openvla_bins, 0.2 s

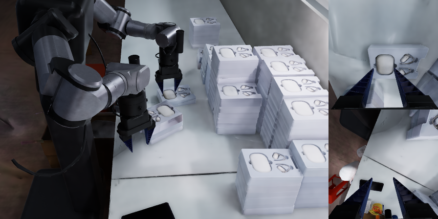R -87 126 1101, 1 78 63, 82 -36 44, 63. L 21 -92 1525, -1 78 62, 96 -16 22, 62. Camera 935, 0 -78 -62

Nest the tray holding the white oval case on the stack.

128 128 128 128 128 128 156 128 128 127 128 128 128 156
